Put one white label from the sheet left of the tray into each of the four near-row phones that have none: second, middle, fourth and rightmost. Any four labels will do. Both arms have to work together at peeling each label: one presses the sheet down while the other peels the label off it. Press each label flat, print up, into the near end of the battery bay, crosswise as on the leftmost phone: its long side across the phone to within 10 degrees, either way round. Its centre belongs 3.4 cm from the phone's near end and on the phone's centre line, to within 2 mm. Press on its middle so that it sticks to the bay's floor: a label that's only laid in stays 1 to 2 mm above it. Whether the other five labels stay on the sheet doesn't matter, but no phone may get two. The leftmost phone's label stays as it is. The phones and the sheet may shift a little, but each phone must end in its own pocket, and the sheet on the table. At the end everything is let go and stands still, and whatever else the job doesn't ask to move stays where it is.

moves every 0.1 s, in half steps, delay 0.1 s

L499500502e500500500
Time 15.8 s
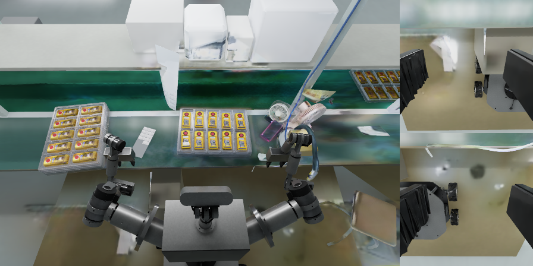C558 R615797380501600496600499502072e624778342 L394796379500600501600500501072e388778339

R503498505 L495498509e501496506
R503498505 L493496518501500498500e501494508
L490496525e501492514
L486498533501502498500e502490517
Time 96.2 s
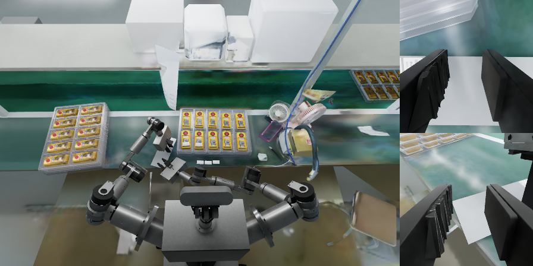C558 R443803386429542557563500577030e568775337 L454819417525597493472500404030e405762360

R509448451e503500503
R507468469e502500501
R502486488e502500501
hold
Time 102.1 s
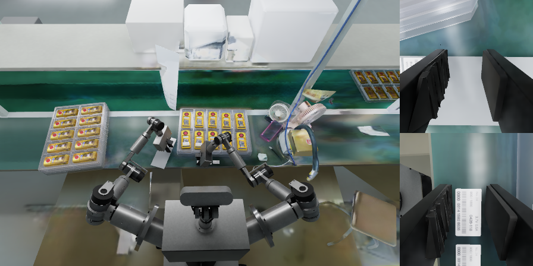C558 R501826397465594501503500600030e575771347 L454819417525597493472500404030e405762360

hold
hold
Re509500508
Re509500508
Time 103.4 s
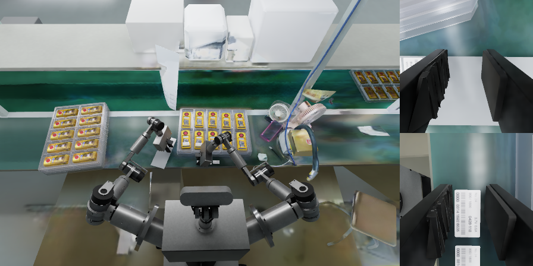C558 R500826397465593501503501600029e576771348 L454819417525597493472500404030e405762360

R500504500501500498488
R506508499503500497495
R503500500500500500495
R500500500500500500495
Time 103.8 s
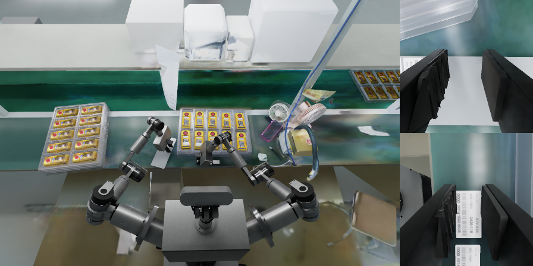C558 R501826397465594501503500600022e576771348 L454819417525597493472500404030e405762360

R500500500500500500505
R504510501
hold
R501500498
R503498500
hold
R501488498500500500509
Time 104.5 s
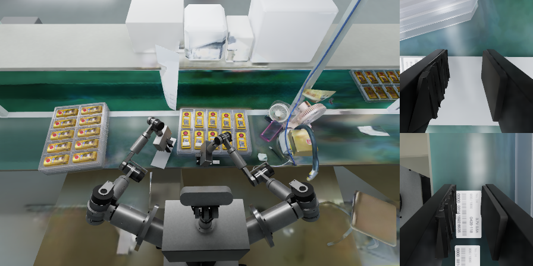C558 R500826397464593501504500600022e576771348 L454819417525597493472500404030e405762360

R501476498
R500474500
R499480502
R499492502
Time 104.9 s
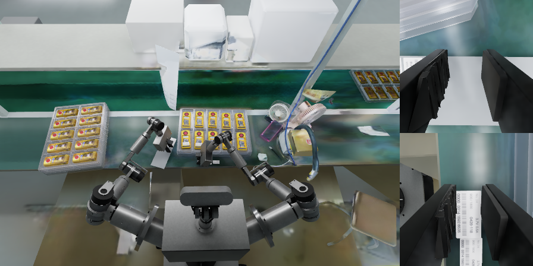C558 R501823396465594500503501600022e576771348 L454819417525597493472500404030e405762360

hold
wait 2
R499470502e491492505
R495406503e470472512
R497364503e458458517
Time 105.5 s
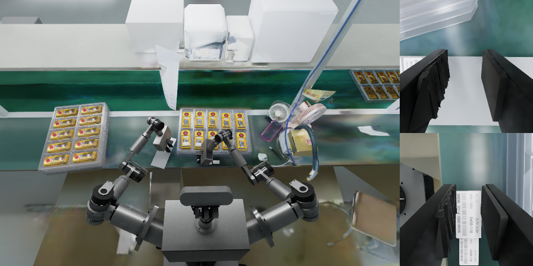C558 R502817397466594500503501600022e575769349 L454819417525597493472500404030e405762360

R500390500e466466513
R497450500e485484506
R499490502
hold
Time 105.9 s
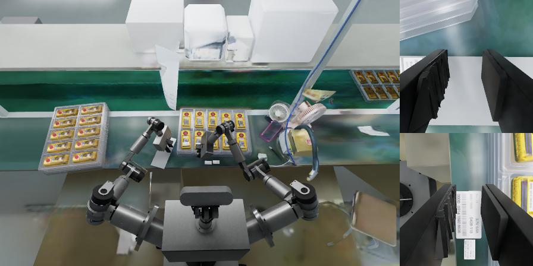C558 R501798397465594501503500600022e569763352 L454819417525597493472500404030e405762360

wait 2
R523508519e512502507
R583522563498502499500e548506526
R651534602e586506544
R691534617e607504546
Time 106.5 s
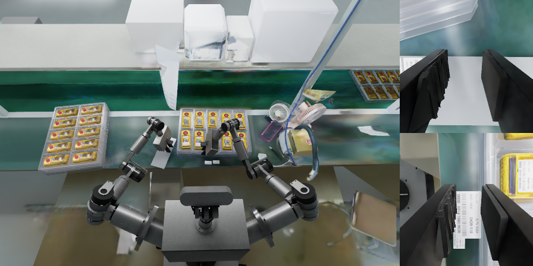C558 R513802406465594501503500600022e576764355 L454819417525597493472500404030e405762360

R683524598501504498500e602500536
R627512559e570500521
R551502523e528500507
R510502503
